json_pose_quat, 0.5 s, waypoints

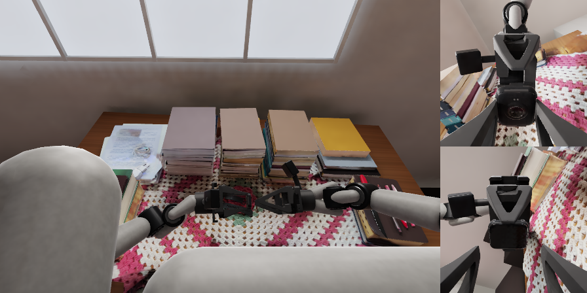R 360 -53 149, -4 100 0, 42 1 -91, 60. L 360 -11 151, 4 -100 0, -91 -3 -42, 35. Base. Camera 61 61 672, 69 0 -72, 0 -100 0
{"right": {"position": [0.360, -0.053, 0.149], "rotation": [0.692, -0.688, -0.166, -0.141], "gripper": 0.060}, "left": {"position": [0.360, -0.011, 0.151], "rotation": [0.369, 0.390, -0.590, 0.603], "gripper": 0.035}, "base": [0.000, 0.000, 0.000]}

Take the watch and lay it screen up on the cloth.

{"right": {"position": [0.364, -0.030, 0.149], "rotation": [0.686, -0.692, -0.170, -0.146], "gripper": 0.061}, "left": {"gripper": 0.000}, "base": [0.000, 0.000, -0.001]}
